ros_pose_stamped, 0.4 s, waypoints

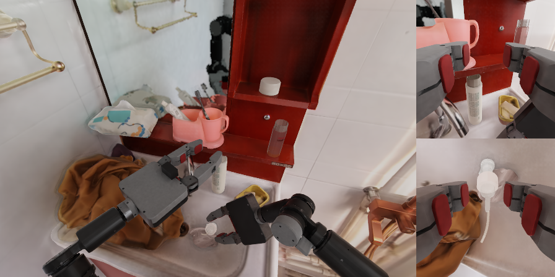R 471 -36 -310, 28 49 -82, -78 -38 -49, 65. L 529 -11 58, 73 -68 0, -68 -73 -4, 65. Base. Camera 75 -1 475, 78 -1 -63, -1 -100 0
right_pose: {position: {x: 0.4706, y: -0.0361, z: -0.3099}, orientation: {x: -0.831, y: 0.472, z: 0.001, w: 0.296}}
right_gripper: {position: 0.0650}
left_pose: {position: {x: 0.5294, y: -0.0109, z: 0.0576}, orientation: {x: 0.653, y: -0.273, z: 0.661, w: 0.248}}
left_gripper: {position: 0.0652}
base: {forward: 0.0000, left: 0.0000, turn_left: 0.000}

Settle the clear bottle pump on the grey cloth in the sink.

right_pose: {position: {x: 0.4706, y: -0.0361, z: -0.3099}, orientation: {x: -0.831, y: 0.471, z: 0.001, w: 0.297}}
right_gripper: {position: 0.0683}
left_pose: {position: {x: 0.5294, y: -0.0108, z: 0.0576}, orientation: {x: 0.654, y: -0.272, z: 0.661, w: 0.247}}
left_gripper: {position: 0.0665}
base: {forward: 0.0000, left: -0.0001, turn_left: 0.000}
